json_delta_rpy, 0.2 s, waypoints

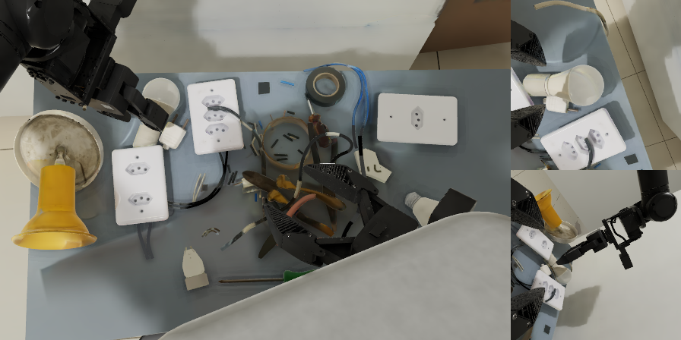R 311 -27 193, 68 68 -26, 60 -73 -33, 76. L 475 161 52, -5 -21 -98, -46 -86 21, 51. Camera 145 34 908, 26 -4 -96, -14 -99 0

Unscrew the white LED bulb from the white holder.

{"right": {"position": {"x": 0.1, "y": -0.1, "z": 0.1}, "rotation": {"roll": 0.0, "pitch": -0.1, "yaw": 0.0}, "grip": 0.83}, "left": {"position": {"x": -4.5, "y": -2.9, "z": -23.1}, "rotation": {"roll": 0.4, "pitch": 0.4, "yaw": -0.1}, "grip": 0.54}}
